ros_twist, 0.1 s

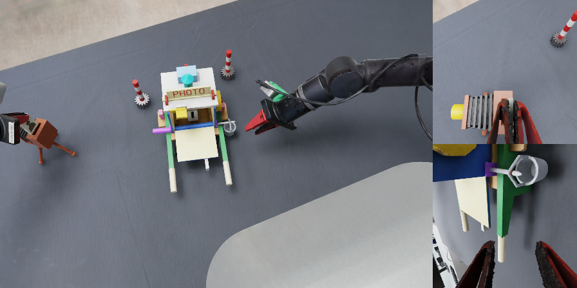R 433 -139 124, 14 69 -71, -17 -69 -71, 31. L 624 333 208, 53 -43 -73, -64 -77 -1, 3. Camera 169 79 783, 37 -16 -91, -40 -92 0

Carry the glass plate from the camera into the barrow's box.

right_twist: {linear: {x: 0.000, y: 0.000, z: 0.000}, angular: {x: 0.00, y: 0.00, z: 0.00}}
right_gripper: {position: 0.032}
left_twist: {linear: {x: -0.127, y: -0.178, z: 0.104}, angular: {x: 0.80, y: -0.05, z: -1.06}}
left_gripper: {position: 0.000}
